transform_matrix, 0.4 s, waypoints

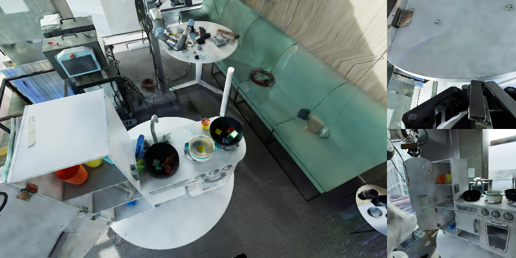R 510 475 869, 50 37 -78, -62 78 -2, 1. Camera 298 -18 1284, 53 -19 -82, -33 -94 0
matrix: -0.605 -0.622 0.496 0.510 -0.499 0.782 0.372 0.475 -0.620 -0.022 -0.784 0.869; gripper: 0.001

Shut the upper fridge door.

matrix: -0.684 -0.565 0.462 0.468 -0.469 0.825 0.315 0.421 -0.559 -0.001 -0.829 0.861; gripper: 0.000
